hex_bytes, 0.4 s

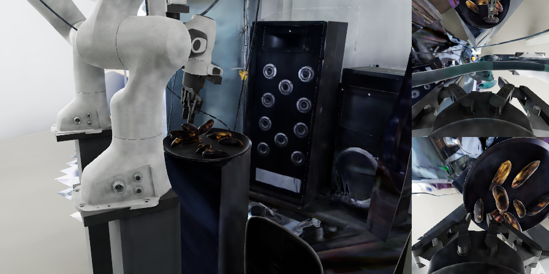R -60 290 1182, -17 98 7, 42 14 -90, 41. L -142 73 1456, -3 100 -1, -89 -3 -46, 85. Camera 379, 0 29 96, 100 0 0

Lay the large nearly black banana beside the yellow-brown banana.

7F98009078077EB805856800800800800800800003
